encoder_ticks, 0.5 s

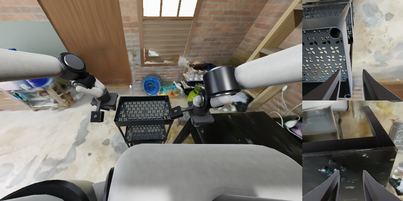R joints -116 49 -112 -134 49 58 -33, 279 -147 957, 0 -18 -98, 100 0 0, 31. L joints -94 75 -98 -110 -52 -49 -32, 358 260 948, 14 -2 -99, 2 100 -2, 30. Torso joints 600. Base. Camera 64 61 1326, 69 -1 -73, 0 -100 2
731,2604,778,526,2607,2709,1673,31,973,2900,931,795,1453,1487,1680,30,600,0,0,2048

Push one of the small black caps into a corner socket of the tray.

695,2665,712,511,2542,2670,1640,33,968,2903,948,813,1424,1448,1716,32,600,0,0,2048
